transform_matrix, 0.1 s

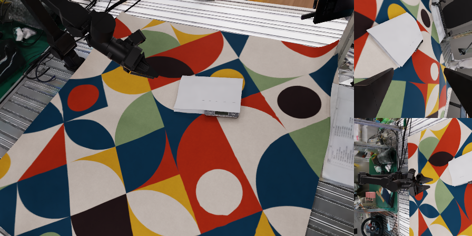R 430 -31 141, 79 5 -61, 58 -38 72, 86. Camera 815 -396 689, -38 40 -84, 87 45 -18
matrix: 0.199 0.583 0.787 0.430 0.923 -0.381 0.049 -0.031 0.328 0.717 -0.615 0.141; gripper: 0.086

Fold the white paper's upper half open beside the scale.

matrix: 0.033 0.607 0.794 0.449 0.992 -0.119 0.050 -0.040 0.125 0.785 -0.606 0.105
